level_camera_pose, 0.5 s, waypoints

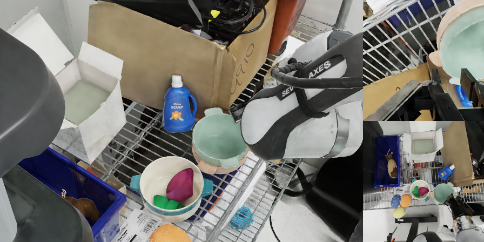R 126 758 632, -30 87 39, -86 -8 -50, 32. Camera 872, 0 78 63, 100 0 0
R532690408470587539414492450032

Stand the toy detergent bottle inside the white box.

R509681412499584554401506489043
